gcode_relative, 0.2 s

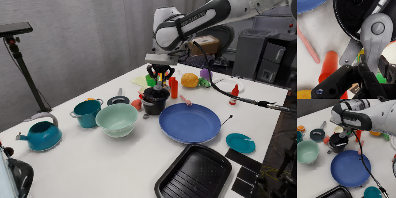R 788 -31 99, 9 2 -100, 86 51 9, 26. Camera 298 582 509, 57 -62 -54, -75 -66 -5

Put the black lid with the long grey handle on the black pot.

G91 G1 X-0.1 Y-0.3 Z0.3 A0.0 B0.0 C0.0 S0.3
